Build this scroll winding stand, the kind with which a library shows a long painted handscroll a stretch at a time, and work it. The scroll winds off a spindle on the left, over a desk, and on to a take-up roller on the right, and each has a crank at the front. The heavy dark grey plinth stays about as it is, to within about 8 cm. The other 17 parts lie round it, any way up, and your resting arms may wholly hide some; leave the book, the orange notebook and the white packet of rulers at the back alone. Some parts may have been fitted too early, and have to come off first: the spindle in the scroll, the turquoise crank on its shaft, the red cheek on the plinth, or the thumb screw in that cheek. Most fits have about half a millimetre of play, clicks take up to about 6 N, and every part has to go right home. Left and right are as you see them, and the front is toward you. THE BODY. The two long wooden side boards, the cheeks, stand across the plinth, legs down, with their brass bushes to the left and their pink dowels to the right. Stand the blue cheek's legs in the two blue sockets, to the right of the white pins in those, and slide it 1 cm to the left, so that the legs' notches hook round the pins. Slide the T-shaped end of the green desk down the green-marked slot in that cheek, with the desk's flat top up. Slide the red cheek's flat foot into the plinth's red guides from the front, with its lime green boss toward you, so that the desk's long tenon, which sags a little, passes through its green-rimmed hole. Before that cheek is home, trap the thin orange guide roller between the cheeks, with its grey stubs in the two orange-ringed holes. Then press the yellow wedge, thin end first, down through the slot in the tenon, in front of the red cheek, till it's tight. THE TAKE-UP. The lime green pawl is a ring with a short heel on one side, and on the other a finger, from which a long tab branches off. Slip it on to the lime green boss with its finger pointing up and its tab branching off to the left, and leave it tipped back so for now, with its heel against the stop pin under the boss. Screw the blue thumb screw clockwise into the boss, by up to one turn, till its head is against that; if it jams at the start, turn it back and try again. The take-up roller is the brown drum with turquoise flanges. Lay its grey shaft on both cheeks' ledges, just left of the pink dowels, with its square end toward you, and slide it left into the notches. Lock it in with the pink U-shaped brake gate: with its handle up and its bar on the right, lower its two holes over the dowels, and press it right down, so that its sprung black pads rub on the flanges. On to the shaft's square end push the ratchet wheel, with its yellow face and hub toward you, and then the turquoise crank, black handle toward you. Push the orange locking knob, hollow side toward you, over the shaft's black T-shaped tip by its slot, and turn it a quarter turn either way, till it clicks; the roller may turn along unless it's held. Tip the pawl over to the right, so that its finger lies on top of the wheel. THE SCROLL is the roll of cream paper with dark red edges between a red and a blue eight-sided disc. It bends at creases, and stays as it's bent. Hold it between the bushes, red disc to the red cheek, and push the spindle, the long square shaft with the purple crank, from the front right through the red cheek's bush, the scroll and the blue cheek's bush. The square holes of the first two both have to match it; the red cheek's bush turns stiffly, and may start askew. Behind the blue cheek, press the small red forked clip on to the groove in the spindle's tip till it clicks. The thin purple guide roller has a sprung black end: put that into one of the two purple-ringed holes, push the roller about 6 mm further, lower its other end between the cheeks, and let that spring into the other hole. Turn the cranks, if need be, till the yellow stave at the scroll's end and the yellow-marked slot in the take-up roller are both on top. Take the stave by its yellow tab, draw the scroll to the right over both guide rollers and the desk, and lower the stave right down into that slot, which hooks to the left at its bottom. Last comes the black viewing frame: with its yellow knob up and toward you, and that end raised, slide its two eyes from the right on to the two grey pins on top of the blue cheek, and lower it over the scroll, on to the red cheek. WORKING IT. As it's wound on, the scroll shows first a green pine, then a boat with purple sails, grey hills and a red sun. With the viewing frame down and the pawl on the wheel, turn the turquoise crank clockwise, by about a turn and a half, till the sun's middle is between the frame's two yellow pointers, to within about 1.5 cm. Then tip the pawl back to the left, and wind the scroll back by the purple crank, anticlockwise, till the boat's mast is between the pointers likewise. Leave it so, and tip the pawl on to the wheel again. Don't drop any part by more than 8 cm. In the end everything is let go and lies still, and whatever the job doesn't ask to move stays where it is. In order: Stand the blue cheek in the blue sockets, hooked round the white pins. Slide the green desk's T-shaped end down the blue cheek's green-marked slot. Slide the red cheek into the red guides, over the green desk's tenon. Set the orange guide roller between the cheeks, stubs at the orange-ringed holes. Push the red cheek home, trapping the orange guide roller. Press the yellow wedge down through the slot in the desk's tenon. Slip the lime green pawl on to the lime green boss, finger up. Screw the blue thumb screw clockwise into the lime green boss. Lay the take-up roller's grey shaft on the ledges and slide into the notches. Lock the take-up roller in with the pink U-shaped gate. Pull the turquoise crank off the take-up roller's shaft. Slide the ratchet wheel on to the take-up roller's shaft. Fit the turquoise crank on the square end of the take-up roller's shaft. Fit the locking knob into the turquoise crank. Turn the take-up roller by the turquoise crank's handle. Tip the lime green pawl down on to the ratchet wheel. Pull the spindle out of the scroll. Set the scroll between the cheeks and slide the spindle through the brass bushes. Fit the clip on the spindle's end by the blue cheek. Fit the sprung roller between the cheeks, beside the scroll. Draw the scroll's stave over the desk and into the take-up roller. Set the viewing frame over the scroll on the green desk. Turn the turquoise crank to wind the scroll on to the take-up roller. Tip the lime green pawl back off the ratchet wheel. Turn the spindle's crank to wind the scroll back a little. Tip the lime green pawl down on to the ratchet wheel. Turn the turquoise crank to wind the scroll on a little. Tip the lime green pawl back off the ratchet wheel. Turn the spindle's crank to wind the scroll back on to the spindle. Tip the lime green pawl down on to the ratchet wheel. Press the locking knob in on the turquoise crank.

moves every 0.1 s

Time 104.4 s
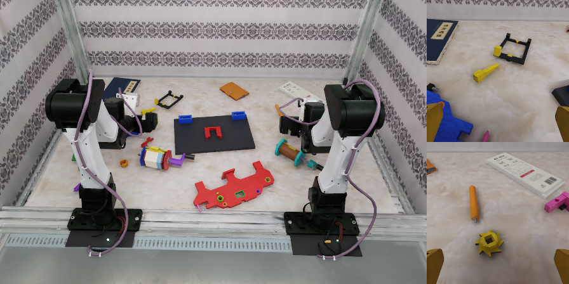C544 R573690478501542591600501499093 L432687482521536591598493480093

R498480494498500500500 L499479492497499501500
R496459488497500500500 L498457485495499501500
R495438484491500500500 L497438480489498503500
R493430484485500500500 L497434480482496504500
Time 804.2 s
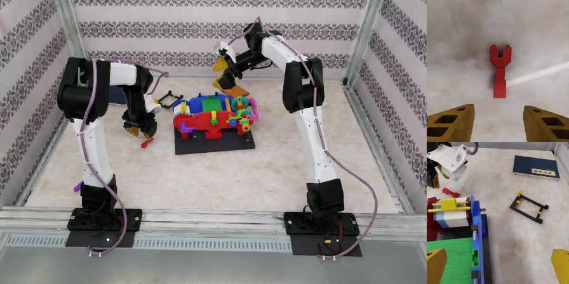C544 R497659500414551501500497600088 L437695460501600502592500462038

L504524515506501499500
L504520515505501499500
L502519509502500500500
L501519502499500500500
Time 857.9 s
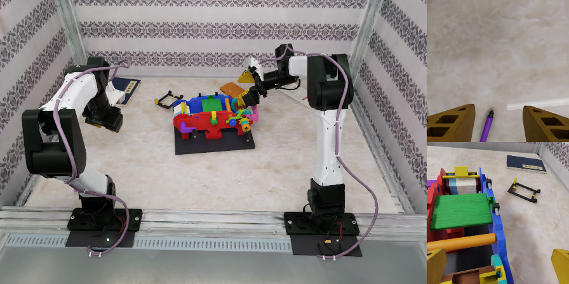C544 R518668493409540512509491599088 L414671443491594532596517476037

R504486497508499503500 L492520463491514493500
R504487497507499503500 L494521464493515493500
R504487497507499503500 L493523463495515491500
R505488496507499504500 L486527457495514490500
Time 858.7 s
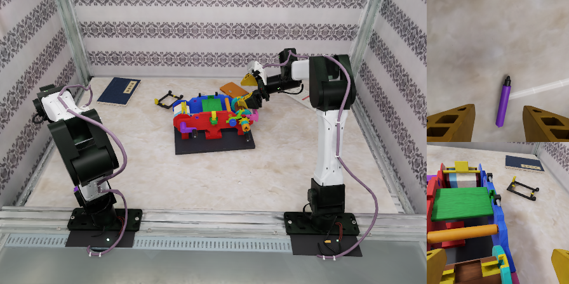C544 R521670492409538514511489599088 L399682426501596527594509466037

R505487496507499503500 L501520473501513490500
R504486497507499503500 L507517480503515491500
R503486497507498503500 L509516483504514491500
R503486497507498503500 L507516483504511491500
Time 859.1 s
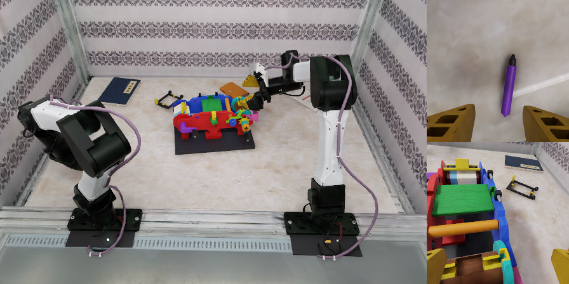C544 R522671491408537515511488599088 L395687419506596527591506460037

R502486497507498503500 L508515486504510491500
R502487497506499503500 L510512490505509492500
R502488496506499502500 L511510492505508492500
R502487497506499502500 L512509493504506492500
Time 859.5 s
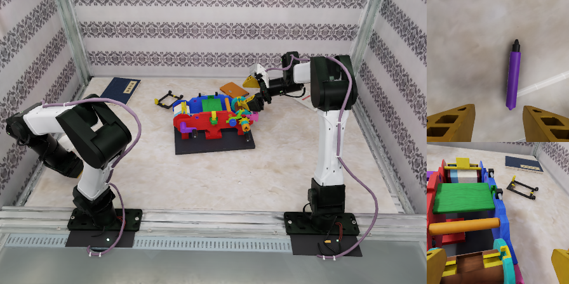C544 R522671491408536515511487599088 L392689416508596528589506456037

R502485497506499502500 L513509494504506492500
R502485498506499502500 L513509494504505492500
R502485497506499502500 L513509493504504492500
R502485497506499502500 L515507495504504492500
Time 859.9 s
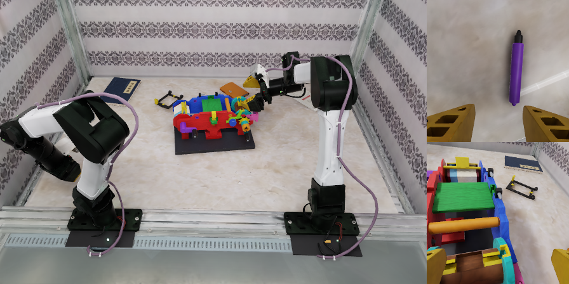C544 R523671491408536515511487599088 L390691414509595529588506454037

R501485497506499502500 L517505498504503492500
R501486498505499502500 L518504499504503492500
R500491499503499502500 L519504499503502491500
L519504499503502491500
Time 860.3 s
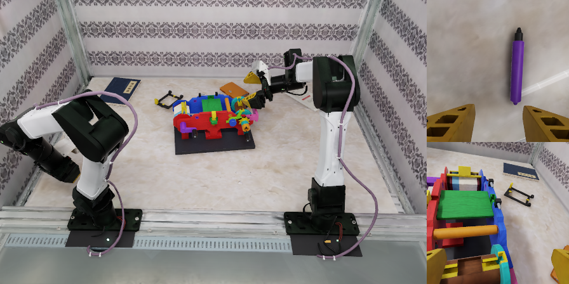C544 R523667490407533516510482598088 L390691414510595530588506452037

R500503500 L519504499503501491500
R500503500 L517503499502501492500
R500503500 L513501498501500494500
R500503500 L510499498500500495500
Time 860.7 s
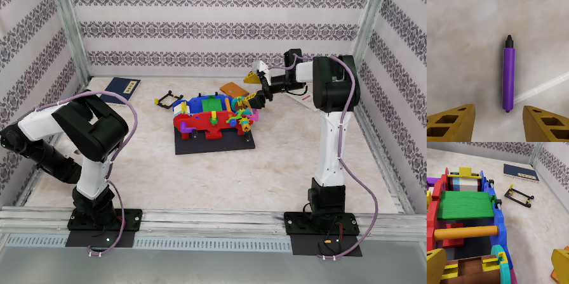C544 R523667490407533516510482598088 L392692414514594532587503451037

R500503500 L508500498500500497500
R500503500 L505500498
R500503500 L502500498
R500503500
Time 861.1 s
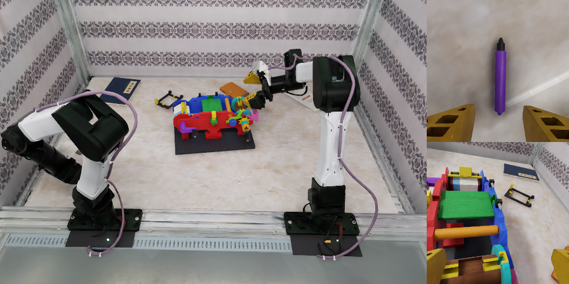C544 R523667490407533516510482598088 L394692414517593532587500451037

R500502501
R500502501
hold
hold
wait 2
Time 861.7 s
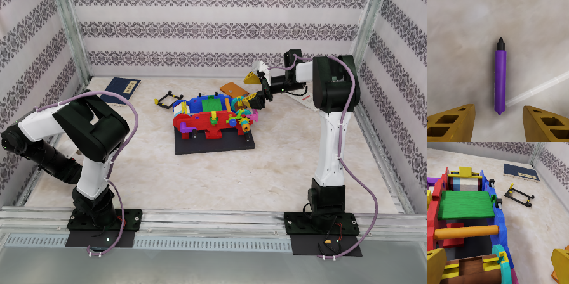C544 R523667490407533516510482598088 L394692414517593532587501451037

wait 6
L494509506500498503500
L489519512501496505500
L489518512501496505500
L486518516502496507500
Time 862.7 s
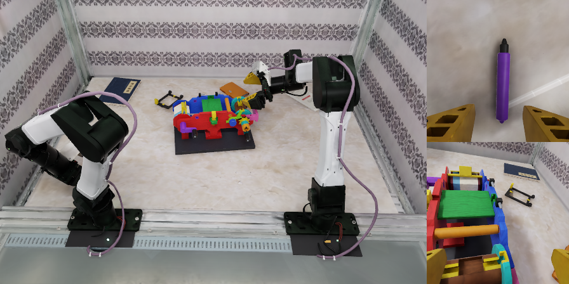C544 R523668490407533516510483598088 L394696415514593533588503453037

L483517518503495508500
L486516515503496506500
L493514509501498503500
L498511505499499501500
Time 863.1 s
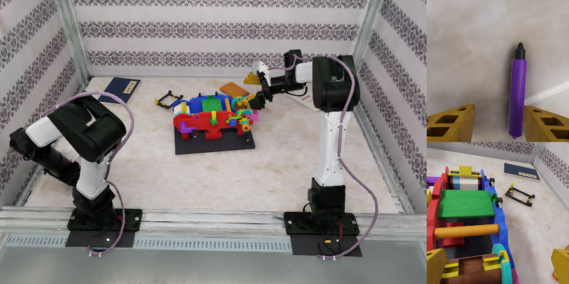C544 R523668490407533516510483598088 L392699418511593535589507454037

L504511502498501499500
L506511501497501498500
L506511500497501498500
L505510500498501498500
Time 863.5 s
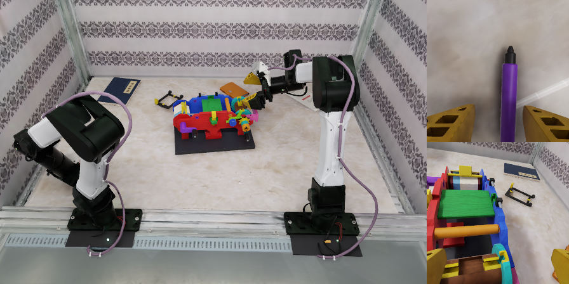C544 R523668490407533516510483598088 L395701418514593534588505452037

L505510499498501498500
L506510499498501498500
L505509500498502498500
L503507501
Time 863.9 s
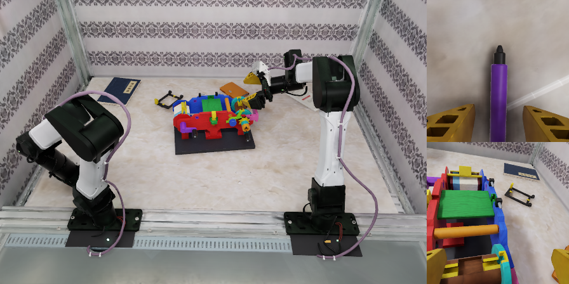C544 R523668490407533516510482598088 L397702417516593532588501452037

L500506502
L500505503
L500505503
L499504503
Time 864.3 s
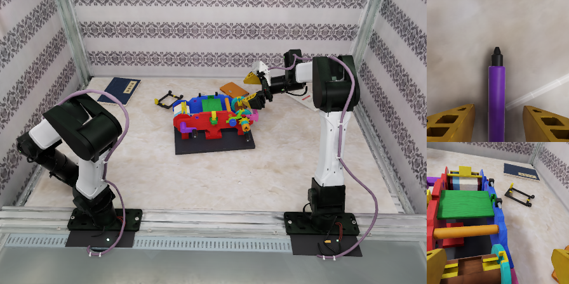C544 R523667490407533516510482598088 L397703417517593532587501451037

L498504502
L498503501
L499502500
hold
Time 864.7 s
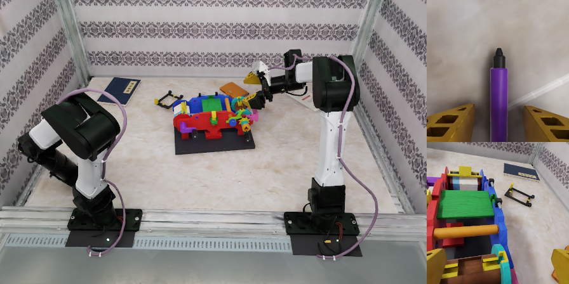C544 R523667490407533516510482598088 L397704418517593532587501450037

hold
hold
hold
L500500500500499500462
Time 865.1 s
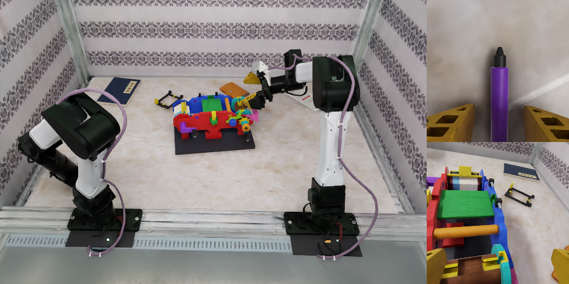C544 R523667490407533516510482598088 L397704418517593531587501450027

L500500500500499500462
L500500500500500500484
L500500500500500500488
L500500500500500500488
L500500500500500500488
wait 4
L500497500
L500495500
L501493500
L500491500
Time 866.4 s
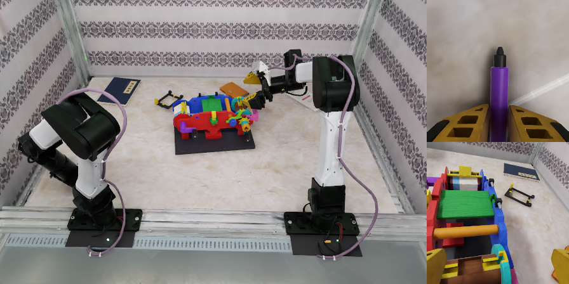C544 R523667490407533516510482598088 L397704418517593531587501451013

L500489500
L500487500
L500486500
L499484501
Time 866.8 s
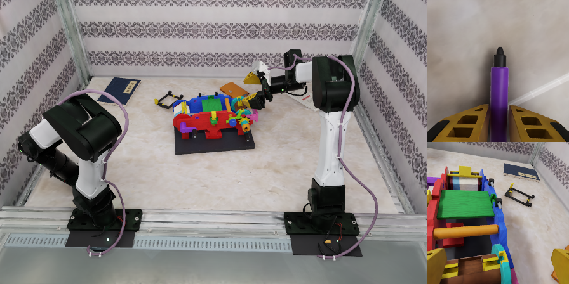C544 R523667490407533516510482598088 L397703417517594531587501451013

L499483501
L499482501
L504469503498498499490
L509456505496497498490
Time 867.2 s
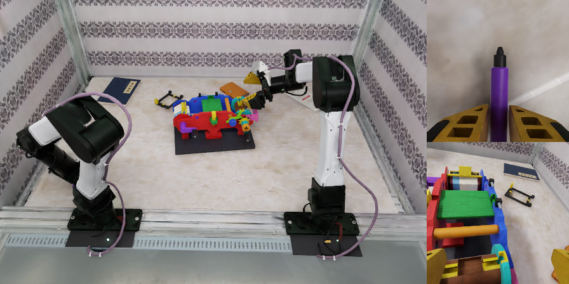C544 R523667490407533516510482598088 L397698418516594531587501450013

L521442511493494497490
L533438513490491494490
L546442513486485492490
L551448512483479492490
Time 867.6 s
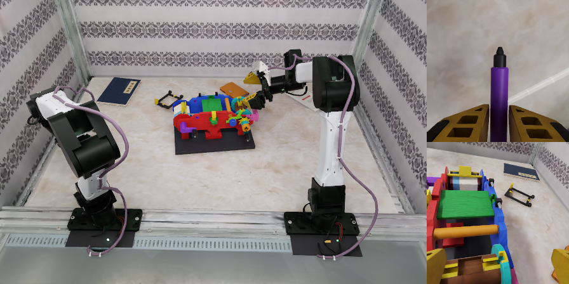C544 R523667490407533516510482598088 L406680427517595526587498450013

L553454512482475494490
L551457514482472497490
L542466514484470499490
L533473513486470502490
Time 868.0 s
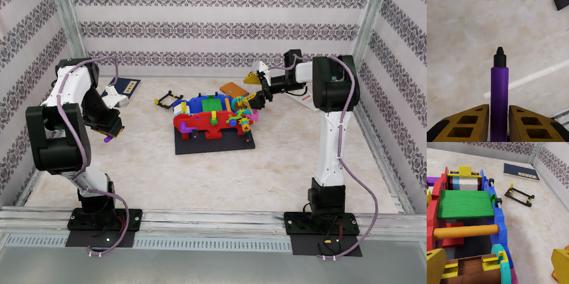C544 R523667490407533516510482598088 L425668435518597515592489463013

L528476513489471503490
L515482508493477503490
L517482511496480503490
L520482513497482504490
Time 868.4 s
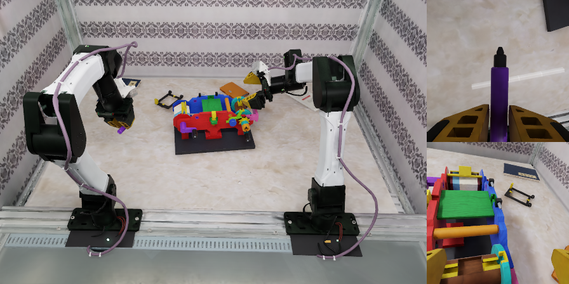C544 R523667490407533516510482598088 L433664439513599511598489482013

L529479519497484504490
L521482516499487503490
L519484515500483503490
L521485516501481504490
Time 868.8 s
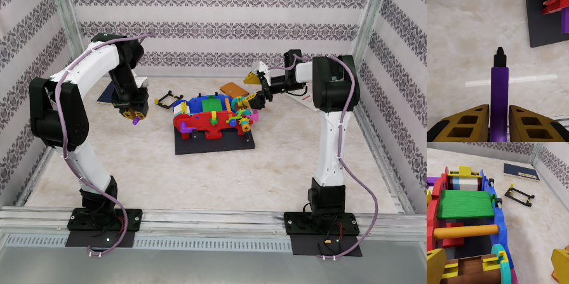C544 R523667490407533516510482598088 L443660444511599510599490493013

L528483520501480504490
L532485524502482503490
L530487524502484502490
L530488524502486502490
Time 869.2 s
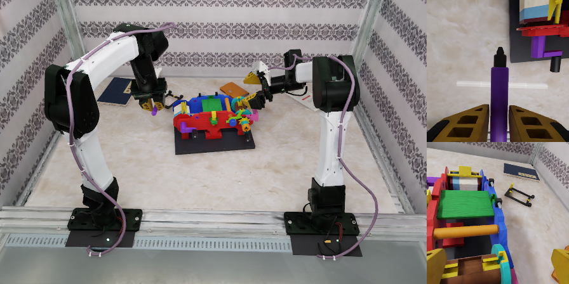C544 R523667490407533516510482598088 L455657451508599512599491505013

L521490518502489502490
L522492519502492502490
L524494520501494502490
L531494525501496502490
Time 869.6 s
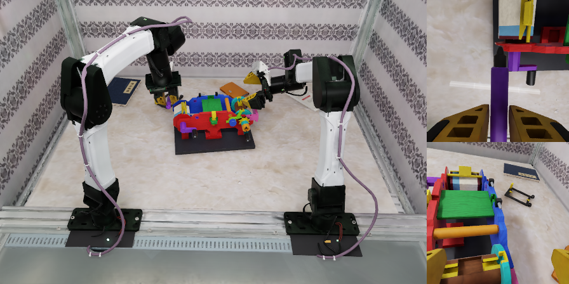C544 R523667490407533516510482598088 L465655457508599513599491511013

L523496519501497502490
L522501517501497503490
L522503518501497503490
L530505523501498503490
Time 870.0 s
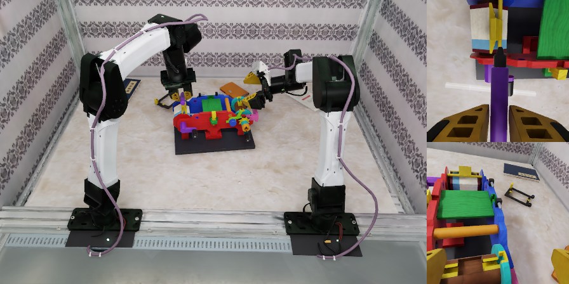C544 R523667490407533516510482598088 L475657463508599513599491512013

L522505519501498503490
L514512516501498503490
L506515513501498503490
L506516516502498502490
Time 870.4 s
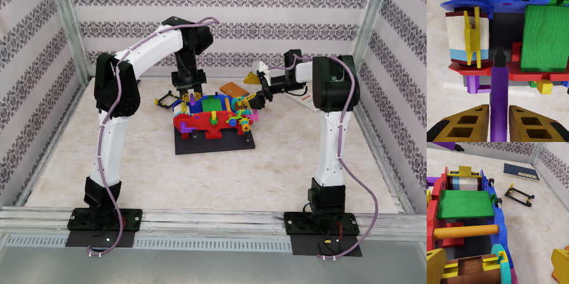C544 R523667490407533516510482598088 L480661467506599512599492513013

L508518517
L508516516
L505513517503500501490
L502511517503500501490
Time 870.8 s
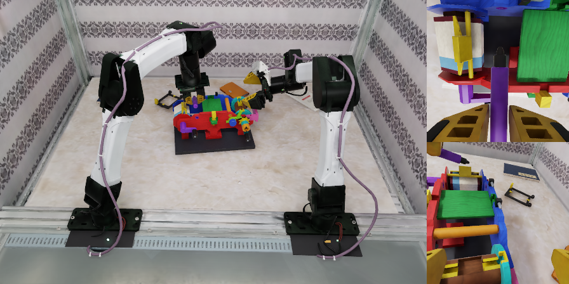C544 R523667490407533516510482598088 L482665469506599511599492513013

L500510517
L499509518
L499508518
L498507519503500501490
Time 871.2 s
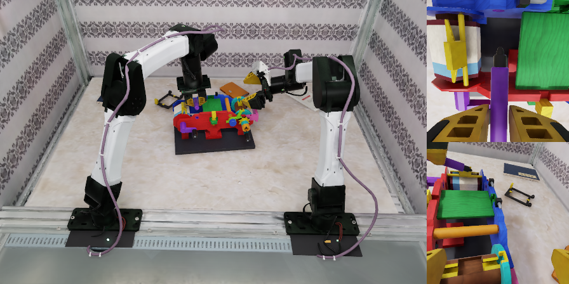C544 R523667490407533516510482598088 L483668470505599510599493513013

L498505520503500501490
L497501519504500501490
L497499517504500500490
L497497514504501500490
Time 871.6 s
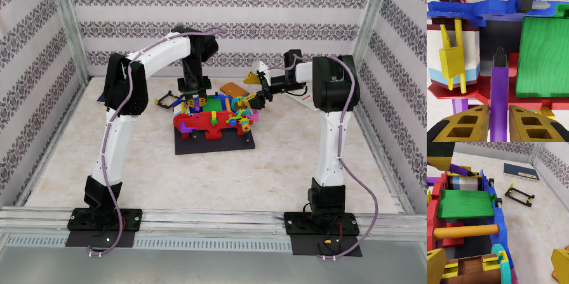C544 R523667490407533516510482598088 L483669472505599510599494514013

L497497514504501500490
L497497514504501500490
L497497514504500500490
L497497512504500500490
L498499509
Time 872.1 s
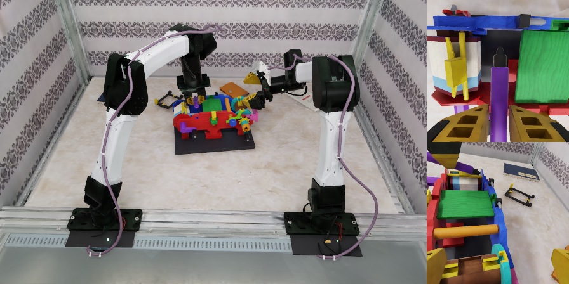C544 R523667490407533516510482598088 L482668474505599512599493514013

L499500504
L500500502
hold
hold
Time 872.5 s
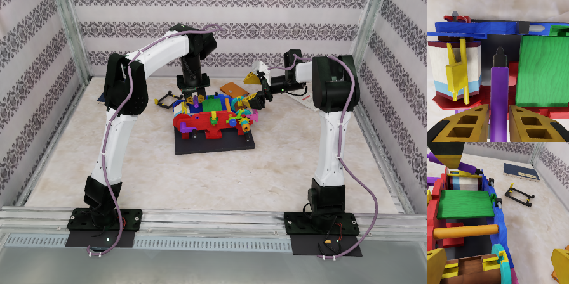C544 R523667490407533516510482598088 L482668475505599514599493513013

hold
L504503506503500498490
L507505511506499496490
L506506510505499497490
L502509505503499498490
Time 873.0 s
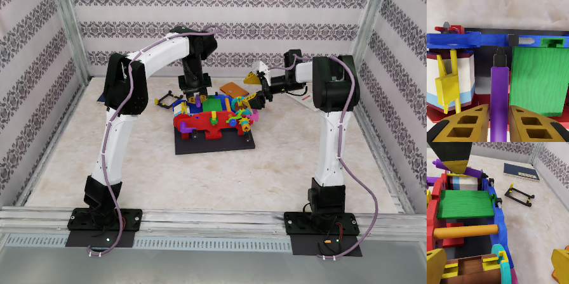C544 R523667490407533516510482598088 L484670478507598518599490513013

L500509502502499498490
L497511497500499500490
L496507495499499500490
L496503493499499500490
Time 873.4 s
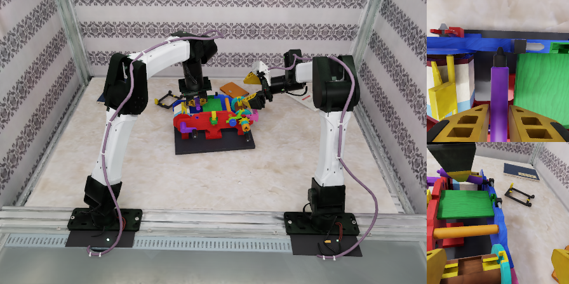C544 R523668490407533516510482598088 L484674479506598518599492513013

L497504492498500500490
L497505490497500500490
L496506488496500500490
L496506488496500500490
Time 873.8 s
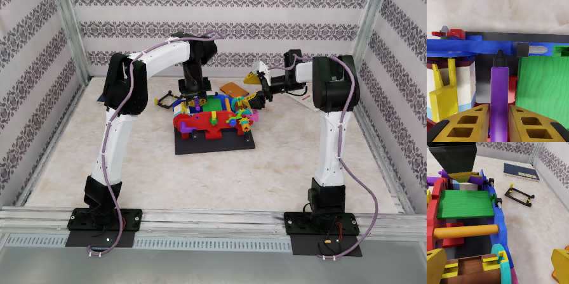C544 R523668490407533516510482598088 L483674479505598519599492513013

L497506487495500500490
L497506487495500500490
L497506487495500501490
L497506487495500501490
L497506487495500500490
L497505488495500500490
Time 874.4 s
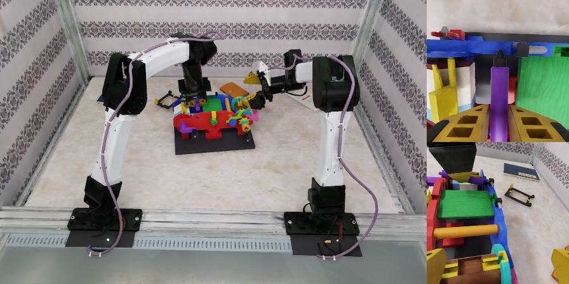C544 R523668490407533516510482598088 L483674479506598519599491513013

L497505489495500501490
L497505490495500501490
L497505490495500501490
L498501493498500501490
L500498497500500500490
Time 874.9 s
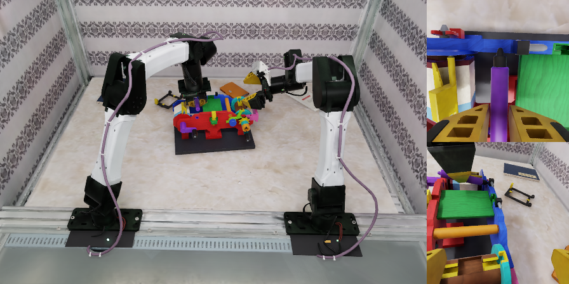C544 R523668490407533516510482598088 L483674479506598519599491513013

L499498495499500501490
L498498492497500501490
L498498490495500502490
L497497488494500502490
L497497488494499502490
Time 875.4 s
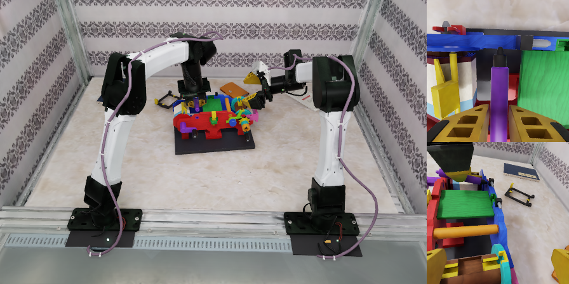C544 R523668490407533516510482598088 L483674477506598517599492513013

L498497491495500502490
L501498495
L503499500
L505499503
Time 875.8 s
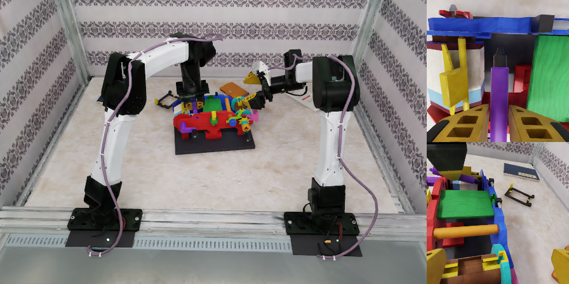C544 R523668490407533516510482598088 L481675475503599513599495513013

L505500503
L505502503
L505503503
L505503503
L505502504
L506501504
L506501505
L505501504
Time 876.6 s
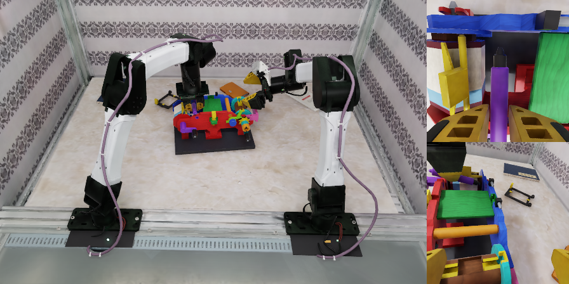C544 R523668490407533516510482598088 L481676474503599512599496513013

L504500504
L504498504
L503498503
L502497503
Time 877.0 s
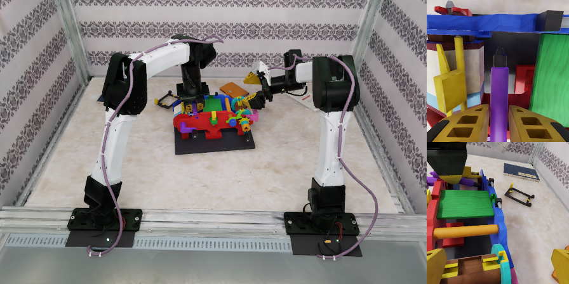C544 R523668490407533516510482598088 L481676475503599512599495513013

L502496503
L501497502
L501497502
L501497501
L501497501
